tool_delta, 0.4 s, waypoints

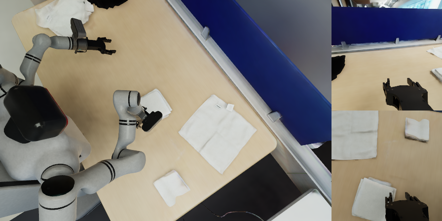R -108 986 247, 5 100 -1, -68 3 -73, 50. L -286 928 641, 73 59 34, 41 2 -91, 64. Camera 1069, 0 96 30, 100 0 0

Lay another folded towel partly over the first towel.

R443477507497496524501
